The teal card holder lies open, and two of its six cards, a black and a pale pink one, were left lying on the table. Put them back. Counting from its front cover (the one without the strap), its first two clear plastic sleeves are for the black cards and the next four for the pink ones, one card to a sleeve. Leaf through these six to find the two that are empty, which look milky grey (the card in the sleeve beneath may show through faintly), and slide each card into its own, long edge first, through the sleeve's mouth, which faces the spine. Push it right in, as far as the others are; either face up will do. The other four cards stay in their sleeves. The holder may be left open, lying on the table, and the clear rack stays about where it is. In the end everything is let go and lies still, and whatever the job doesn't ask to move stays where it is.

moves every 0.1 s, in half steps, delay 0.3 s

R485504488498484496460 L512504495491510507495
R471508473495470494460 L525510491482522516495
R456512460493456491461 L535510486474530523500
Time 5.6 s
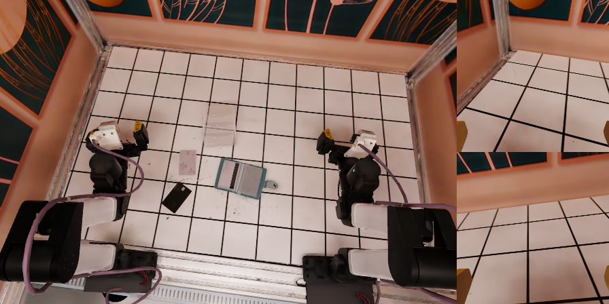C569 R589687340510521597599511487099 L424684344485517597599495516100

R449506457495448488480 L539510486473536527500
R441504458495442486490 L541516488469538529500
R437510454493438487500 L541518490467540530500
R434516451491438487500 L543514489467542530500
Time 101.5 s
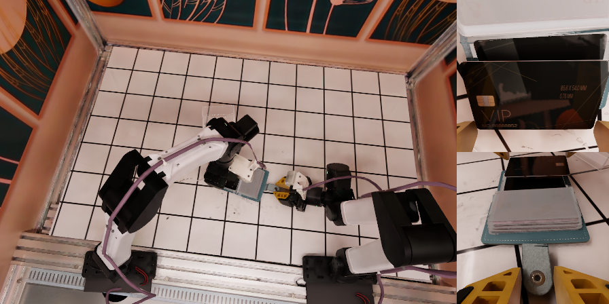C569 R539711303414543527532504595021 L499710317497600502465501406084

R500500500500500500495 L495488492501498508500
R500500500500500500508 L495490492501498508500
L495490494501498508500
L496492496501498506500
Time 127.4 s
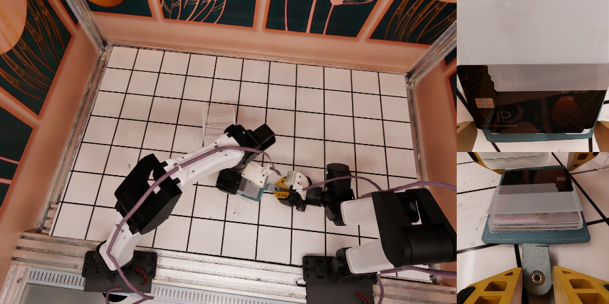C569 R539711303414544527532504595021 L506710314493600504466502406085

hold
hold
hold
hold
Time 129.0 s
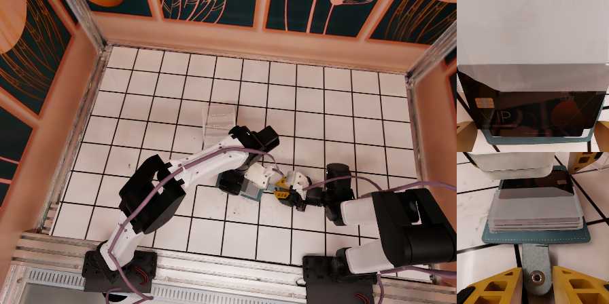C569 R539711303414544527532504595021 L507711313491600505467502406085

L506500495
L506500495
L506500495
L506500495
L506500497
L506500497
L506500497
L504500498
L504500498
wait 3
L506500497
L508500495498500500500
L510500495
L507500493
L501500494
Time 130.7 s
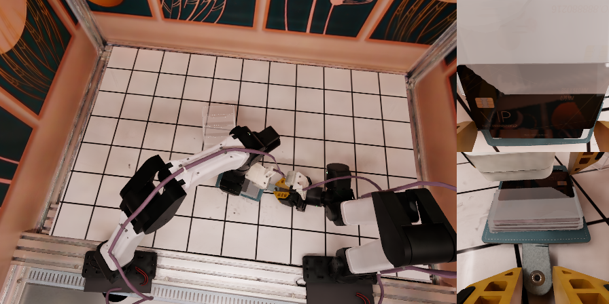C569 R539711303414544527532504595021 L508710313492600505466502406085

L500500496
L498500496
L498500496
L496500496
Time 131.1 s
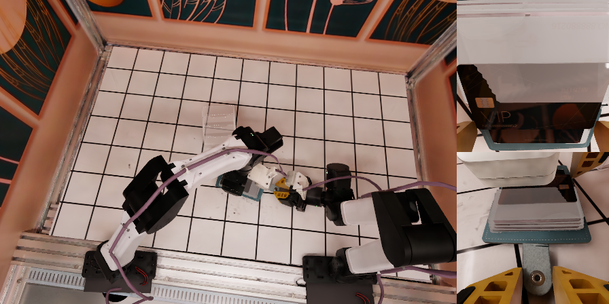C569 R539712303414544527532504595021 L510710313492600504466501406085

L496500496
L496500496
L496500496
L496500496
L496500496
L496500496
L496500498
L496500498
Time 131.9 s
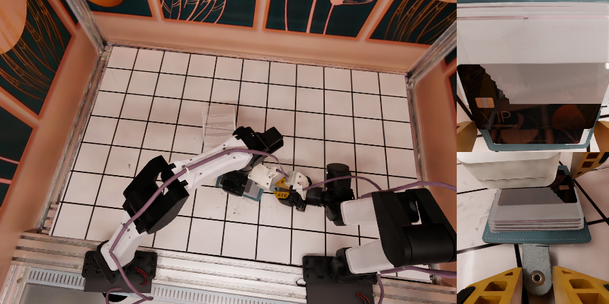C569 R539712303414544527532504595021 L510710312492600504466501406085

L496500498
L496500498
L496500498
L496500498
L496500498
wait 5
L498500500498500500514
L496500500498500500510
hold
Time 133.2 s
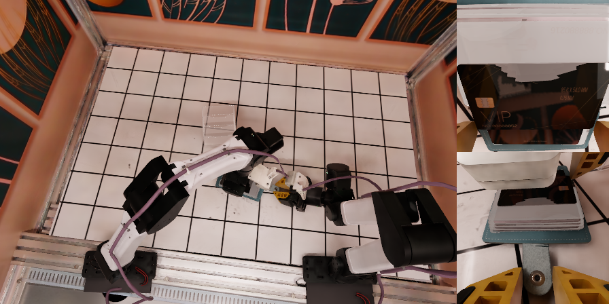C569 R538711303414543527532504595021 L510710312492600504466501406085

L503500506
L503500506
L503500506
L503500506
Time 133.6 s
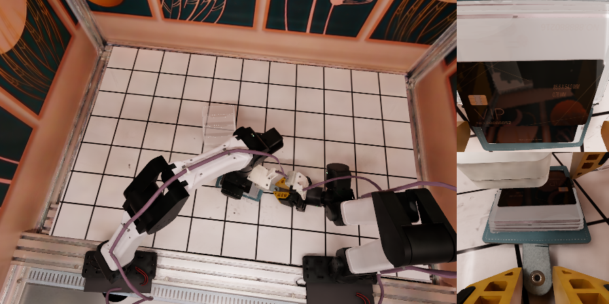C569 R538711303414543527532504595021 L509710311491600502466499406095

L503500506
L503500506
L503492506
L503482506
L504474504
L502466502
L500474498498484500495
L498480496498466498495
L497486494496452496495
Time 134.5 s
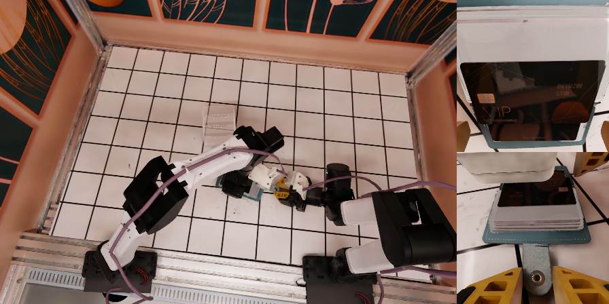C569 R538711303414543527532504595021 L510709312492600504466501406095

L497492492496444496495
L497494494496440496495
L498494496496436496495
L498494498495434494495
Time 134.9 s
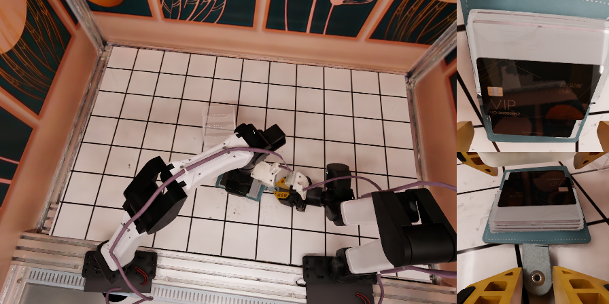C569 R538711303414543527532504595021 L511707312494600502477501403089

L498494500495432494495
L498494502495432494495
L498494502495432494495
L500494502495434494495
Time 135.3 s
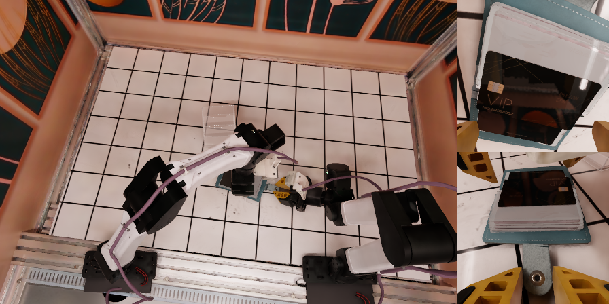C569 R538711303414543527532504595021 L512707310496600499503499400081

L500494502497434494495
L502494502497434492495
L502496504497432492495
L503494506499432492495
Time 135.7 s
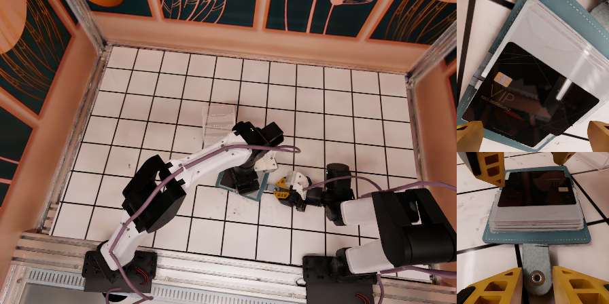C569 R538711303414543527532504595021 L512707310498600496532497405074

L505490510501432490495
L507488509503432488495
L509484509503432488495
L511478513504434485495
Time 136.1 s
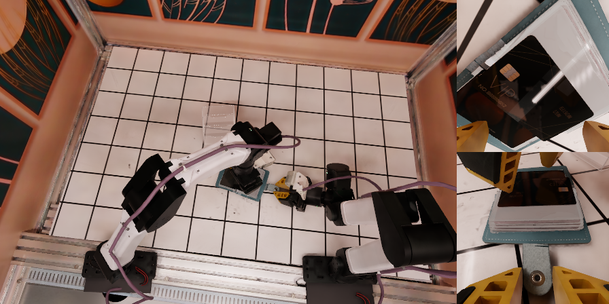C569 R538711303414543527532504595021 L512708308499600493557494418067

L514474515506434485495
L512476515504432485495
L512476515504432485500
L512478515507448487500
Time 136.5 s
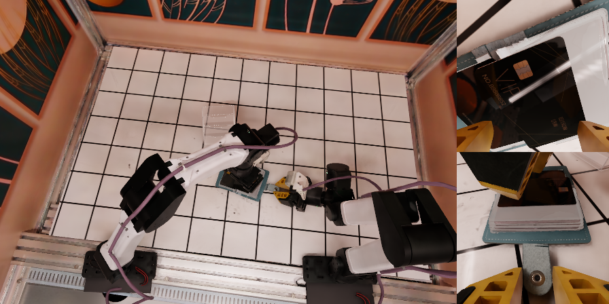C569 R538711303414543527532504595021 L513710308502600491578493438060

L510478515507466489500
L508476515507478489500
L508476515507486489500
L505476514507490491500
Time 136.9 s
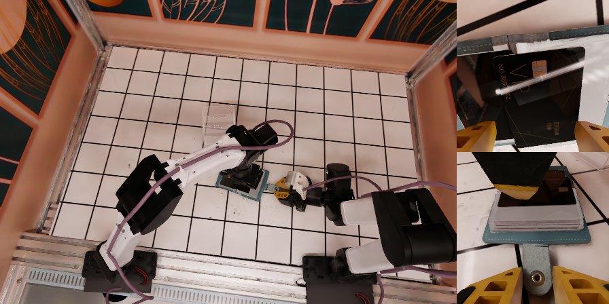C569 R538711303414543527532504595021 L514710308505600492591492460056

L505476514507490491500
L503480512507492491500
L503488510506496495500
L501498506
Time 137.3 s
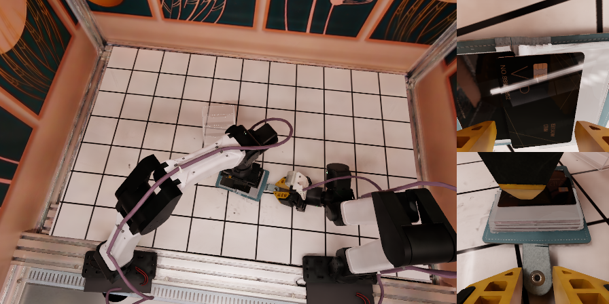C569 R538711303414543527532504595021 L514709308507599493593491464056

L500504502
L500504502
L500504502
L498504502
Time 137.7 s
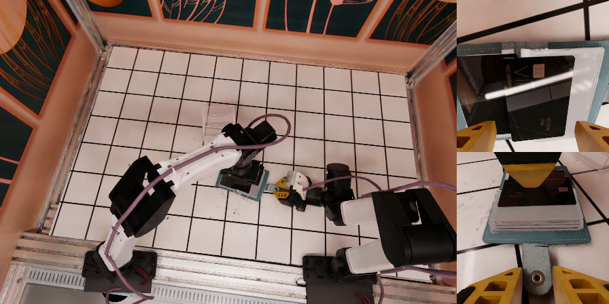C569 R538711303414543527532504595021 L515706309511599496594488467056

L500504502
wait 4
L500512502500500498500
L500520504497500494500
L500524504
L496528500
L497528494
L499530490
L501528488494502501500
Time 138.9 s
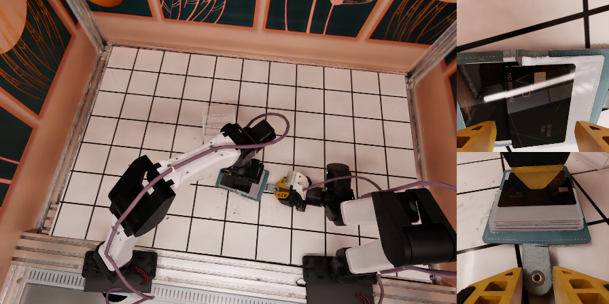C569 R538711303414543527532504595021 L515707311512599497594487467056

L503524486494502501500
L504524483492502503500
L506526481492502503500
L508524481492502503500
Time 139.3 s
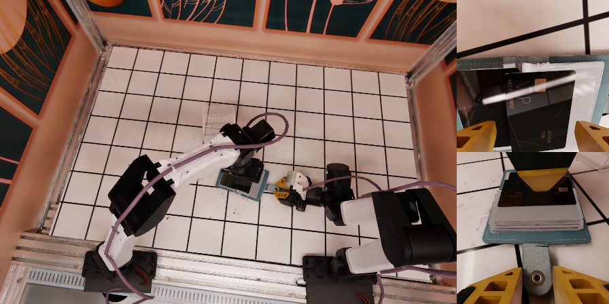C569 R538711303414543527532504595021 L516708312514599498594486467056

L510520483494502503500
L514516482494502501500
L518514482
L522512482
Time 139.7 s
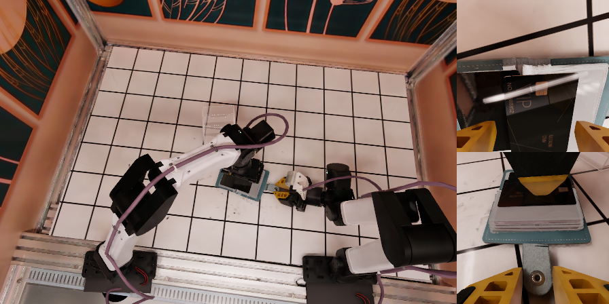C569 R538711303414543527532504595021 L515709311513599498594487468056

L524510483
L524508483
L524510483
L522510484
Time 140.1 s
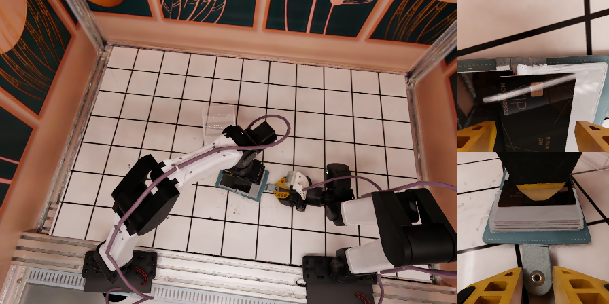C569 R538711303414543527532504595021 L517710311513599497594487467056

L522510482
L516512482
L510512483494500503500
L506512483494500503500
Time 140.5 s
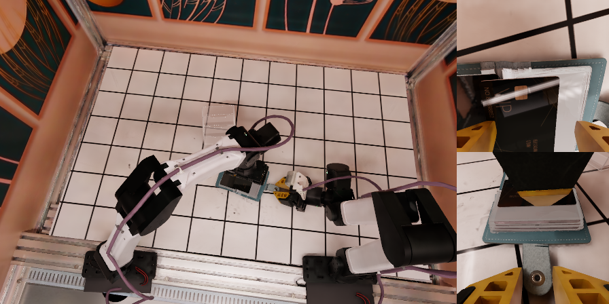C569 R538711303414543527532504595021 L519709310514599498593486467056

L506512485494500503500
L506512485494500503500
L504512485494500503500
L502510484494500503500
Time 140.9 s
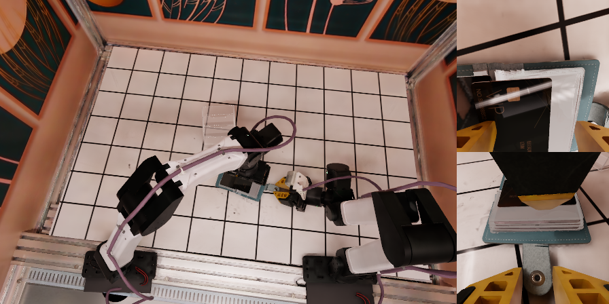C569 R538711303414543527532504595021 L520709310514599498593486467056

L501506488
L501506488
L501506488
L499504488
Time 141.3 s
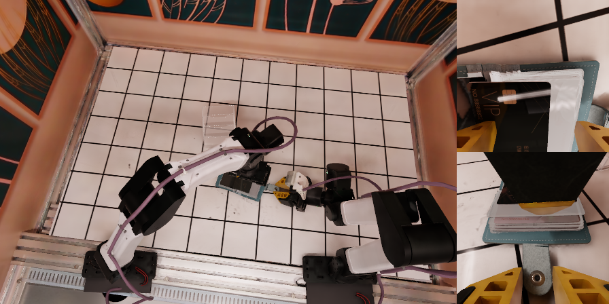C569 R538711303414543527532504595021 L521710310514599498594486468056

L499504488
L499504490
L499504490
L499504490
L499504492
L497504492
L497504492
L497504492
L497504492
L497504494
L497504494
L497504494
L497494494
L497484494
L497476494
L498468498
L480468522506500495500
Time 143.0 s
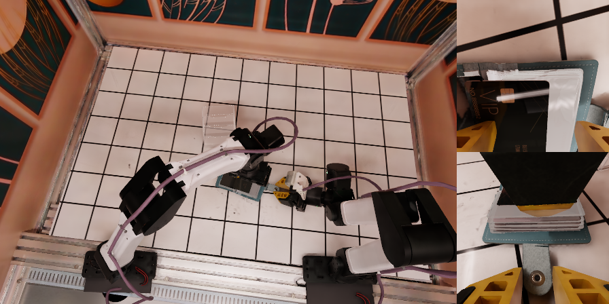C569 R538711303414543527532504595021 L521710309514599496594486468056

L466472544509498491500
L465474550511498491500
L459476551513498491500
L456478555515498490500
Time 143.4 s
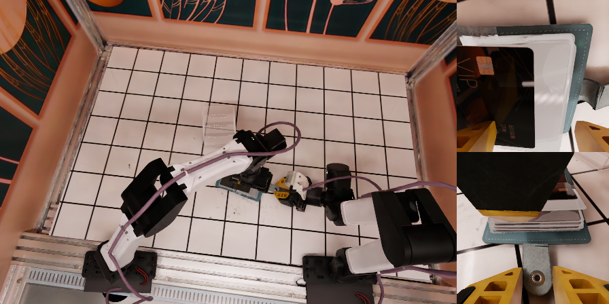C569 R538711303414543527532504595021 L521709303513599489593484467056

L456480555517498494500
L463486554520498496500
L465492554522498500500
L465500554522496502500
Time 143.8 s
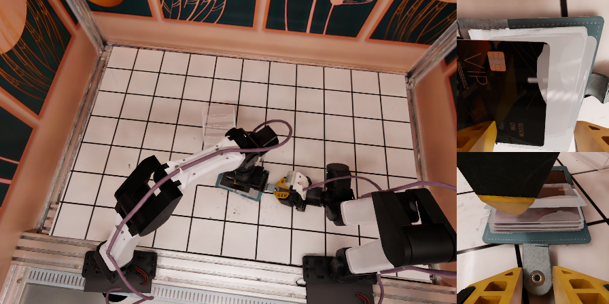C569 R538711303414543527531504595021 L519709303518597484592478468056

L465502554523496504500
L467508552523496506500
L471508551523496506500
L473510551523496506500
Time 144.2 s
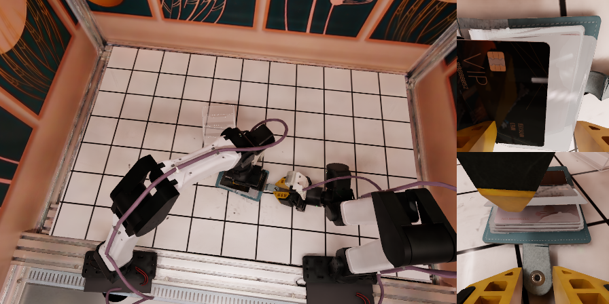C569 R538711303414543527531503595021 L519709303521596483591474468056

L473508551523496506500
L473508551523496506500
L473508551523496506500
L473508551523496506500
L473508551523496506500
L473508551523496506500
L473508551523496506500
L473508551523496506500
L475508547521496506500
L476506543519498506500
L478504541517498504500
L480504536517498504500
L480504538517498506500
L480504538517498506500
L478504541517496504500
L476504543517496504500
L476504543517496506500
L478504541517496506500
L478504541517496506500
L478504541517496506500
L482504536515498504500
L485502530510498503500
L486502524508498503500
L490500519506498501500
L493500513504498502500
L497498506500500500500
L497494508
L499492508
L501488508
L503484508
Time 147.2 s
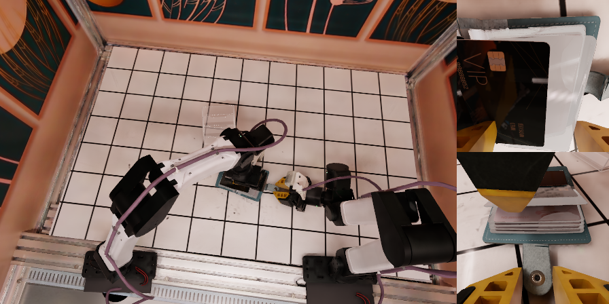C569 R538711303414543527531503595021 L519709303522596483591474468056

L503476510
L503468512
L504460518506500497500
L503456532512498497500
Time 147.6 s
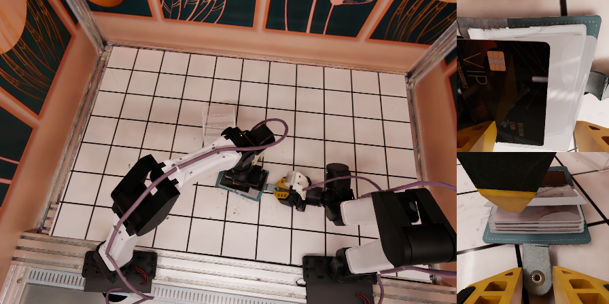C569 R538711303414543527531503595021 L519709302521596481591474469056

L501458544518496498500
L497464551524496499500
L496468555526494501500
L494468559530494503500
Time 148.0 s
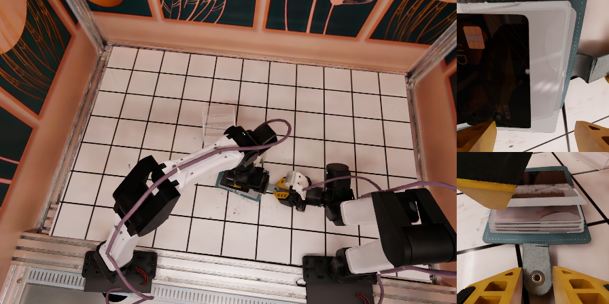C569 R538711303414543527531504595021 L520706300521595477591473469056

L494468561530494503500
L493468563532494503500
L493468565534494502500
L493468563532494503500
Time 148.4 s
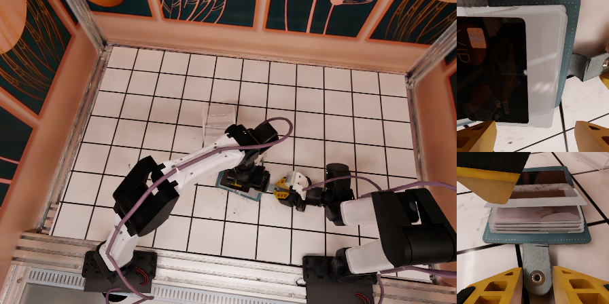C569 R538711303414543527531504595021 L520705301520596478591474469056

L494468559530496501500
L496468557528496499500
L496468555526496497500
L496468553526496497500
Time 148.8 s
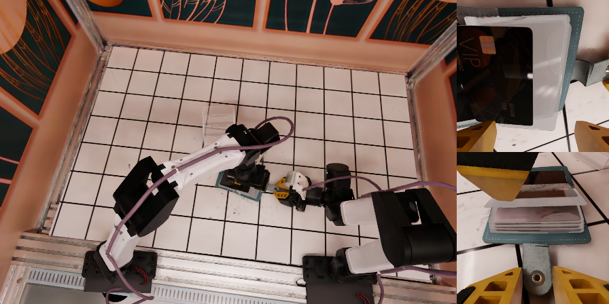C569 R538711303414543527531504595021 L520705302518597481592477469056

L496468553526496497500
L497470551524496497500
L500470540522498496500
L499474532518498496500
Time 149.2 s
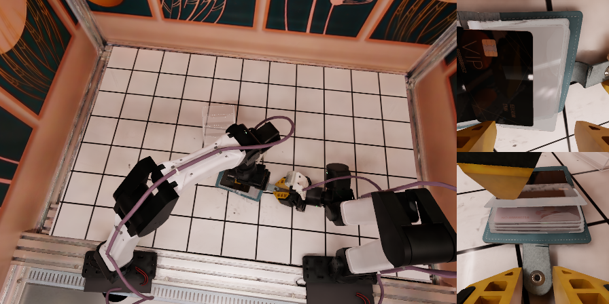C569 R538711303414543527531504595021 L520705303517597483592478468056

L501480524512498495500
L502488518508498495500
L503498510
L504502504
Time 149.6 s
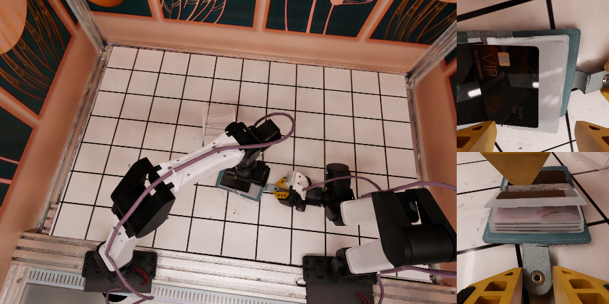C569 R538711303414543527531504595021 L519702306517598490593481467056

L504502500
L502502498
L502504496
L502502496
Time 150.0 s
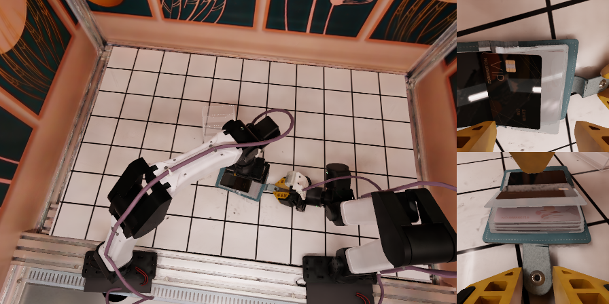C569 R538711303414543527531504595021 L519701308518598493593481468056

L500502496
L500502496
L500504496
L500502496
L498502498
L498502498
L500502498
L500502498
L498504498
L488506501500502504500
L479508506501502506500
L471512509503500510500
L465516512503500510500
L467526510501498510500
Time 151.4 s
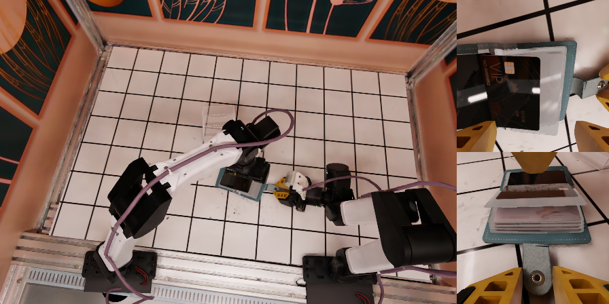C569 R538711303414543527531504595021 L520701308519598493592480467056

L475534507501500508500
L485526506
L488528503
L490530505
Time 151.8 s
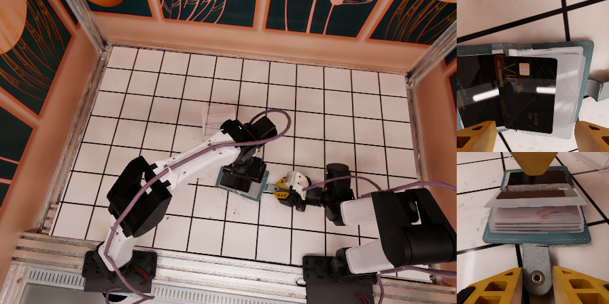C569 R538711303414543527531504595021 L516703309515599493593483467056

L490534503
L492532503
L492530503
L492532503
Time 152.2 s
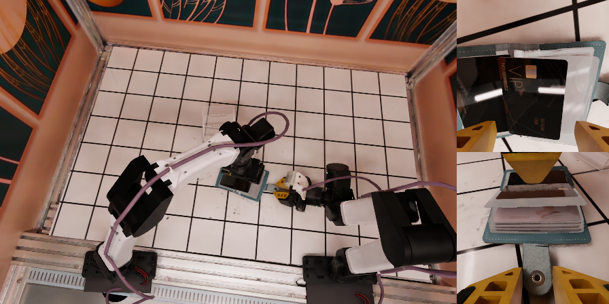C569 R538711303414543527531504595021 L516705309515599494593484466056

L492534501
L492536499
L492538497499498506500
L492536497499498506500
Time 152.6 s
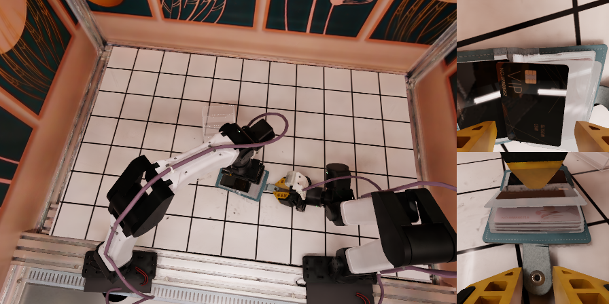C569 R538711303414543527531504595021 L516706310516599495593483466056

L492534497497498506500
L492530497497498506500
L492530497497498506500
L492530497497498506500
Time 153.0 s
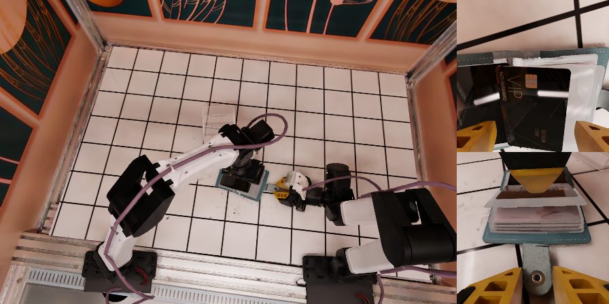C569 R538711303414543527531504595021 L516708310516599495593483466056

L492530497497498506500
L489528495497498506500
L491524495497498506500
L494516497
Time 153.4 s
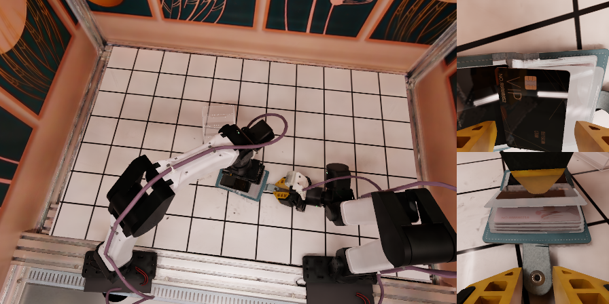C569 R538711303414543527531504595021 L516708310517599496592483466056

L498506500
hold
hold
hold
